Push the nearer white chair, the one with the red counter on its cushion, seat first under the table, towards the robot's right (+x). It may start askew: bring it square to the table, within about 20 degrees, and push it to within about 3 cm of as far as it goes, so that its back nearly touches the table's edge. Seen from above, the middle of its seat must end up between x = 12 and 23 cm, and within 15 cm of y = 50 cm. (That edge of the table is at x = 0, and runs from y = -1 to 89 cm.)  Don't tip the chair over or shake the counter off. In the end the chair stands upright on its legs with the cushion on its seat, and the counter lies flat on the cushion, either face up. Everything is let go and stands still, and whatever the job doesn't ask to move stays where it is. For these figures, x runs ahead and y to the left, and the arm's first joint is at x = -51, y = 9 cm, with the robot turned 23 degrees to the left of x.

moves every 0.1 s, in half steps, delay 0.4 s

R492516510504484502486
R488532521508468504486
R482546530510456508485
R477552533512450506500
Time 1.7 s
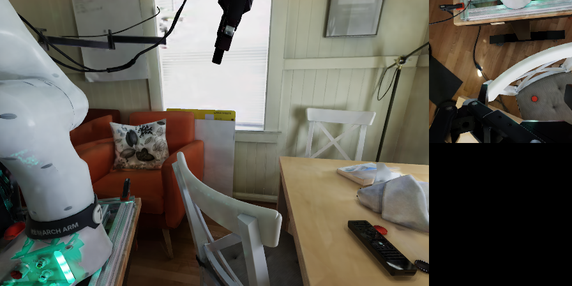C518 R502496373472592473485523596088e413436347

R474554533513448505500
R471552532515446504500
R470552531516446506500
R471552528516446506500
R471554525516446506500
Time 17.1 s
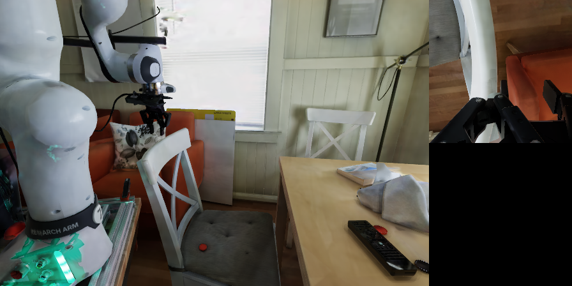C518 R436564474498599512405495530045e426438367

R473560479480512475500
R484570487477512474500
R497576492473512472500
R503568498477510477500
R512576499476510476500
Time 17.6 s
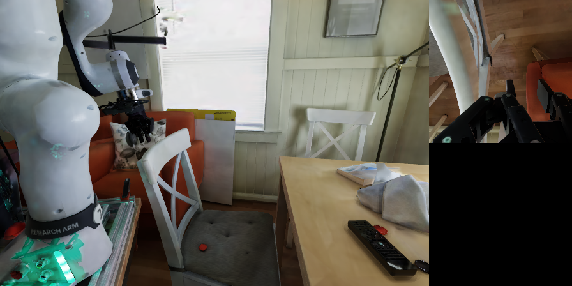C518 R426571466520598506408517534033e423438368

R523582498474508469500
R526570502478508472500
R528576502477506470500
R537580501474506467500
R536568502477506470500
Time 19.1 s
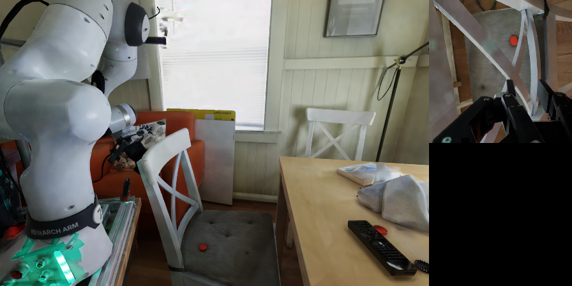C518 R439609456563571468432570522033e430467410

R525512507497502485500
R523512506497500485500
R522512504497500485500
R522512504497500485500
R521512505495500486500
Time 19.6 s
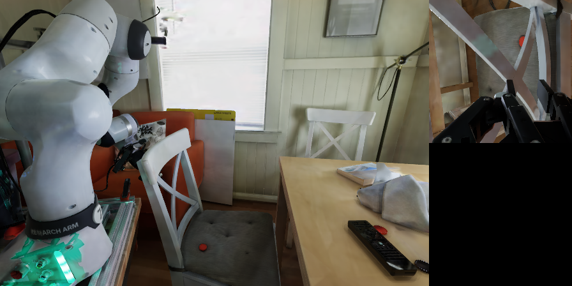C518 R443615455568564465438576519033e428475415

R518506505496500488500
R515502507498500490500
R512498506498500490500
R510496508498498490500
R509496506498498490500
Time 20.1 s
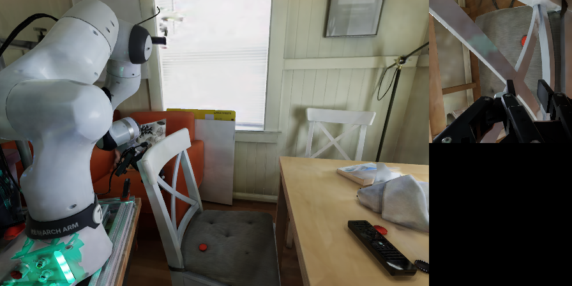C518 R446618455570562464440578518033e428477417

R511496505498498490500
R508498504499500491500
R505500504
hold
hold
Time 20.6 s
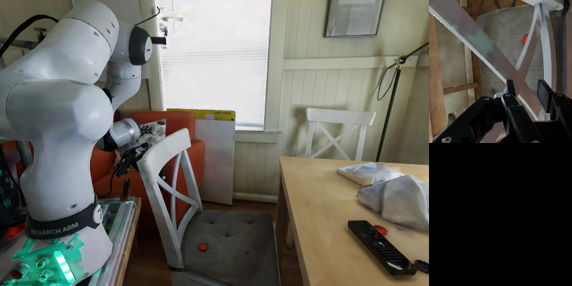C518 R446618455571561464441579518033e428478417

hold
hold
hold
hold
hold
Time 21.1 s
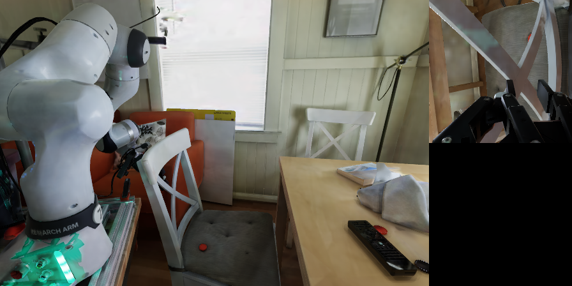C518 R447618456573558464444581517033e426480418

R497494502
R501494504
R505494507
R509496506
R512496506
R515496504
R516496506
R516496506
R516496506
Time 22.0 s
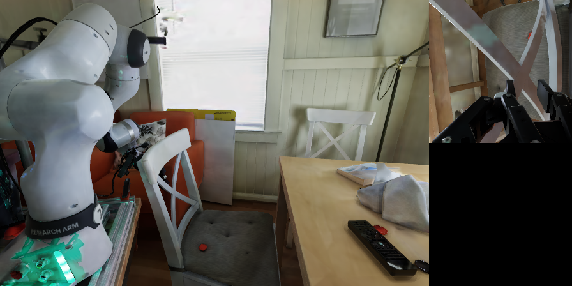C518 R448618457573558464444581518033e426480418

R516496506496496505500
R518494505496496505500
R518494505496496505500
R530490501498496504500
R539486497498496504500
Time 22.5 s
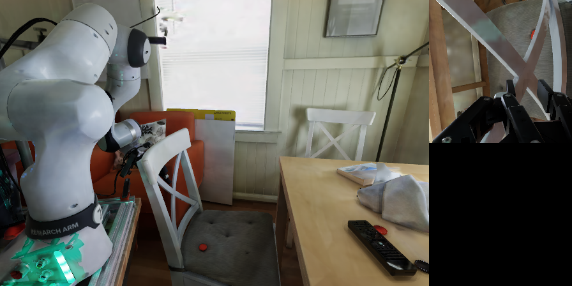C518 R450617458573558464445582519033e426480418

R556486490498496504500
R572486484498496504500
R586490479499496506500
R582496474499496508500
R579492469497496507500
R588486465496496505500e540464474
R605488461496494505500
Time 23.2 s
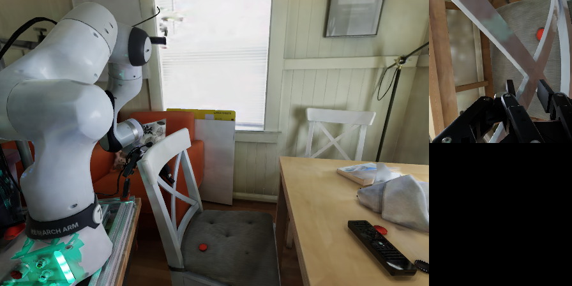C518 R454617457574557464446582518033e428479418

R623492456496496501500
R637496451493496497500
R648498446492498496500
R636500444491500494500
R637500441491500494500e550490484
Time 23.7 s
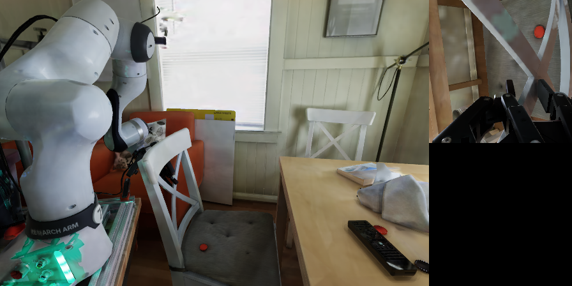C518 R457618457572561467441579519033e431477416

R640502439491500494500
R636502437491502494500e551494486
R636506437491502494500
R644508434489502495500e554496487
R638510435489502495500
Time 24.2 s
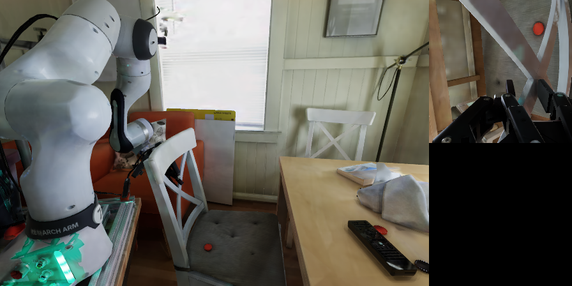C518 R463618457572562469440578519033e433476415

R635506435489502495500
R631502436489502495500e550496487
R627502438489502495500
R632502434489502495500
R632502434489502495500e551496486
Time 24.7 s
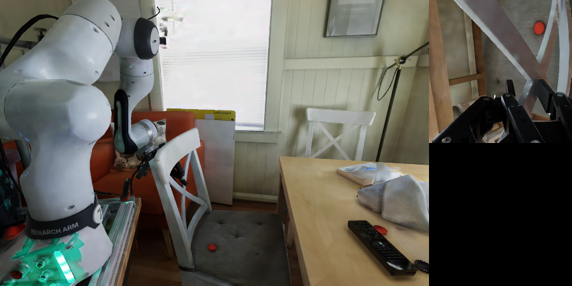C518 R467619456572562470441578519033e435476415

R631502436489502495500
R632502434488504496500e551496486
R628502435488504496500
R637504434488504496500e556496485
R631506436489504498500e556496485
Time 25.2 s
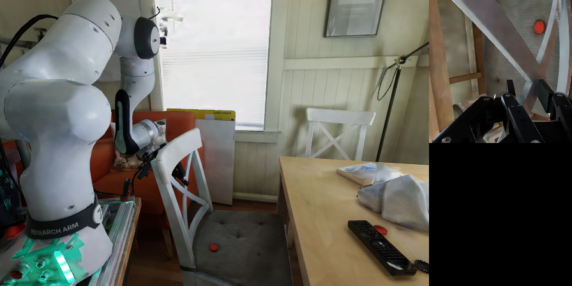C518 R469619456573562471441578518033e435475415

R640508431487504499500e560496485
R631512436490504502500
R628510432488504501500e557496484
R626510432487504502500e559496483
R633512429487504502500e562496484
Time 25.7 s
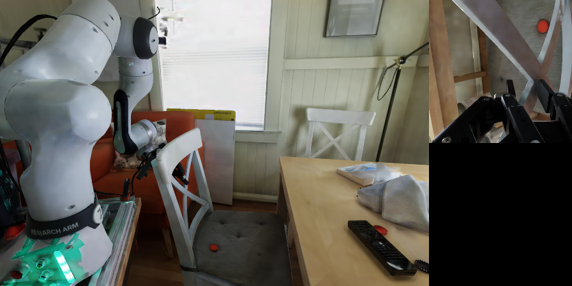C518 R469618456575560471443580518033e434475415

R627516433487504506500
R624510433488504501500e557496484
R634508431488502501500
R639508427488504501500e561494482
R630510428488504501500
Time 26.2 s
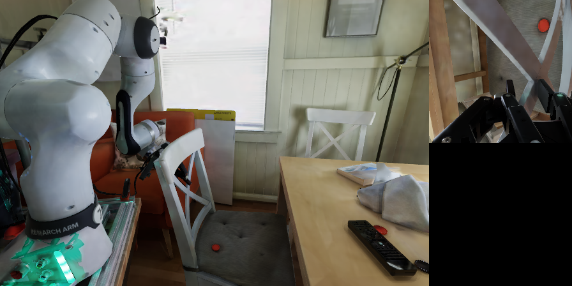C518 R472618456575560472443580518033e435475415

R635510425487504502500e563496483
R628510428488504504500
R636512422485504503500e565496481
R629516427487506506500
R627512423486506505500e565496481
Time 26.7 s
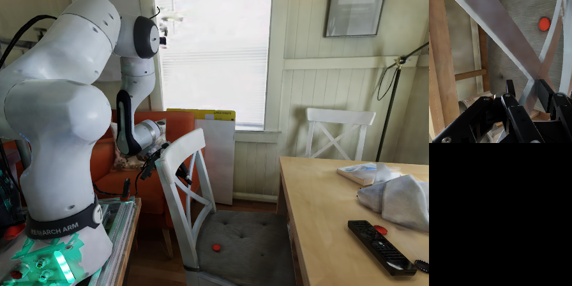C518 R472618457575560472443580518033e435475415

R621514425486506505500
R627510423487504502500e565496481
R629510422487504502500e565496481
R624510423487506502500
R629512420487506502500e565496481
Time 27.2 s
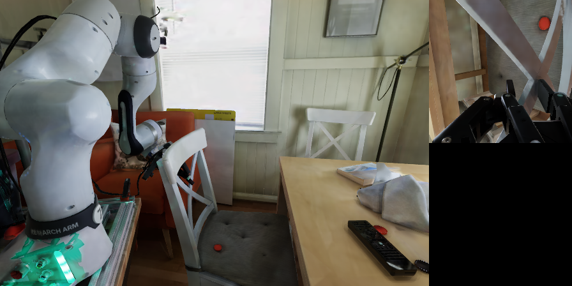C518 R474618457575560473443580518033e435475415

R626514422486506505500e568496482
R635516418485506506500e572496481
R630518421486506508500
R633512422486504508500e574492477
R627516426488506511500e577492478
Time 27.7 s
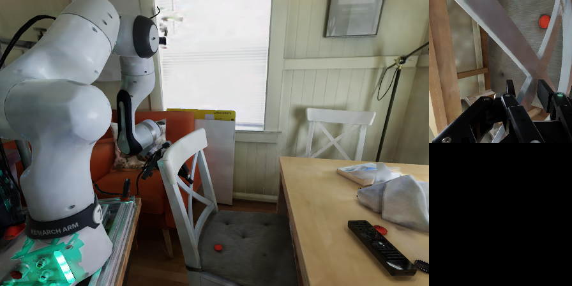C518 R474617457576559473444581518033e434475415

R621512425487506506500e573492478
R630512424487504506500
R632512420486504505500e574492477
R626512422487506506500e574492477
R628512418487506506500e577494478
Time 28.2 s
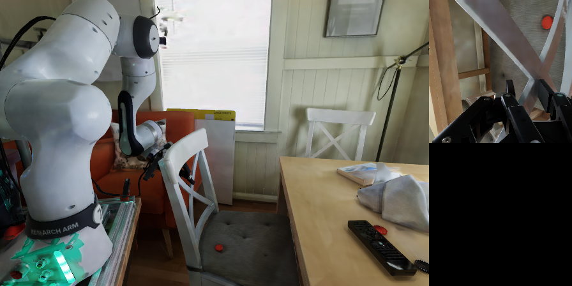C518 R476618457577558473444581517033e435475415

R623516421487506509500
R622512420488506504500
R620508421486504500500e558496482
R617506423486504500500e556496483
R628506421487504499500e558498482
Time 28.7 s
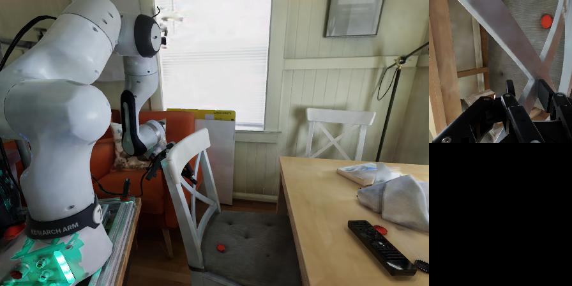C518 R479618456576560474442580517033e436475414

R624504423487504499500
R625504420487504499500e558498482
R621506422487504499500
R629508420486504500500e561498482
R621510422487504502500
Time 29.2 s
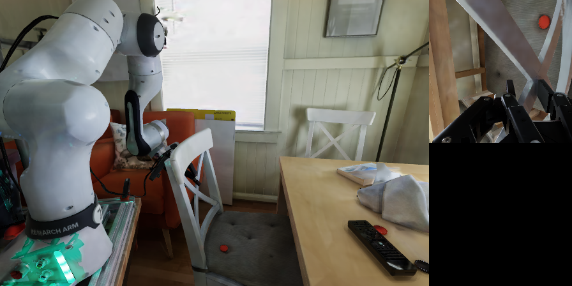C518 R482619456575561474441579517033e439475414

R623506421487506499500e558498482
R619504422487506499500e558498482
R619504422486506498500e558498482
R629504420487504499500
R631504418487506499500e562498481
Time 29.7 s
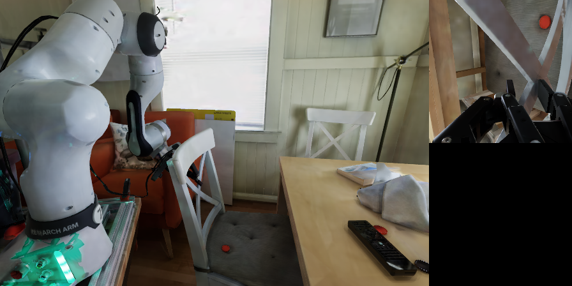C518 R484619456575561474441579516033e439474413

R625506420487506499500e562500481
R625506417487506499500e562500481
R624508419487506499500e562500481
R621508418486506500500
R625504417487506499500e559500480
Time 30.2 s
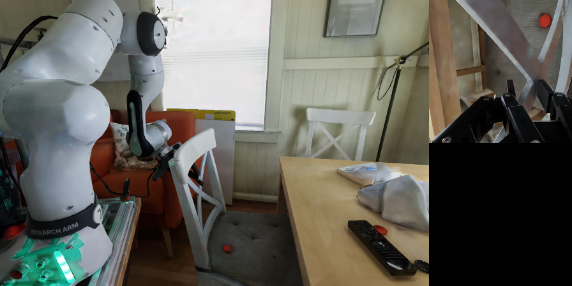C518 R485619456575561475441579516033e439474413

R624504419487506499500e559500480
R628504418486506498500
R628502418486506498500e559500480
R625502417486506498500e559500480
R630504417486506498500e561500479
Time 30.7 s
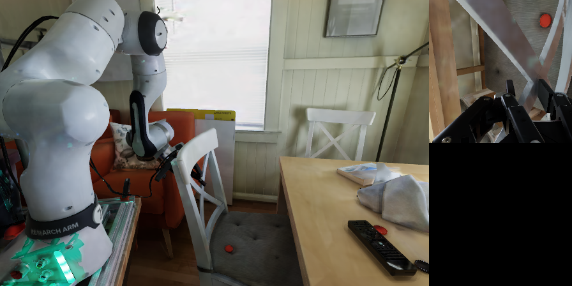C518 R488619455575561476441579515033e441474413

R625506420487506499500
R628504418487506499500e557500480
R626504419487506499500e557500480
R631504416487506499500e559500480
R624506419487506499500
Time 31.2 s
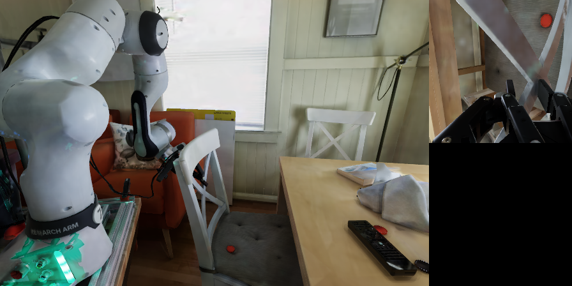C518 R490619455575561476441579515033e442474413

R627504416486506498500e555502481
R624504419486506498500
R624502416486506498500e555502481
R624504416486506498500e555502481
R621506418486506500500
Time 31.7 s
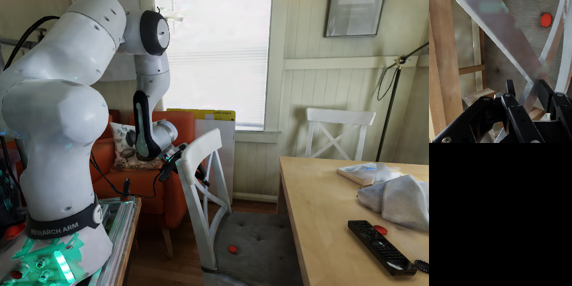C518 R492619455575561476441579515033e443474412

R618506418487508499500e553502482
R619506415486508500500e553502482
R619508415486508500500e553502482
R614510415487506502500
R619512412485506503500e555502481
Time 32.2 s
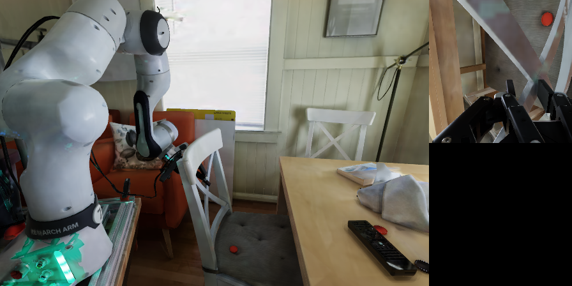C518 R493618455576560477441580515033e443474412

R612514417486506505500
R618514410485508503500e559502480
R625516413486506505500
R614510415487506502500e557502480
R625510413487506502500e563502478
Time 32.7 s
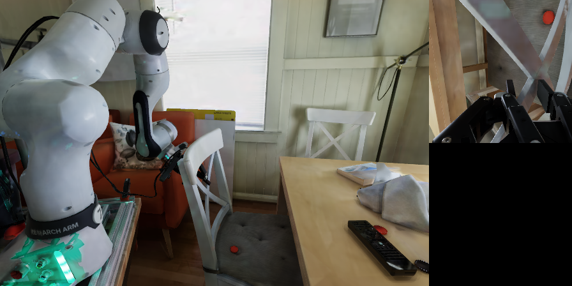C518 R493618455577559477443581515033e443474412

R617508416487506499500
R624504416487506499500e557502480
R626506415487506499500e558504479
R625506413487506499500e557504480
R621508415487506499500
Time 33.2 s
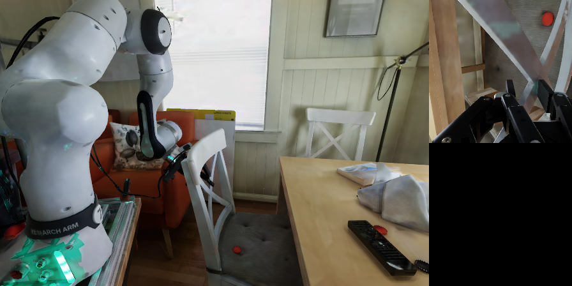C518 R497619454576561477441579515033e444474412

R631510411486506500500e561504479
R624514416486506505500e564504477
R617510413487506502500e563504478
R614512415487506502500
R621514408485506503500e564504477
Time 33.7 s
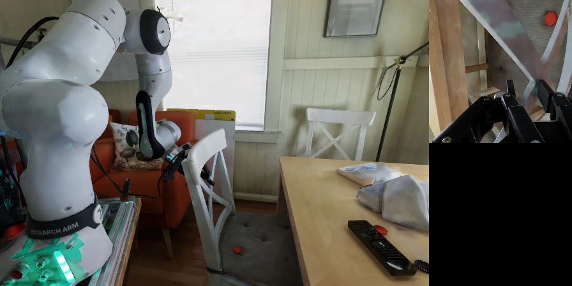C518 R497618454577559477442580515033e444474412

R613516414487506506500e567504477
R613514411486506505500e567504477
R621516411486506505500
R619514412486506505500e567504477
R618514410486506505500e569504476
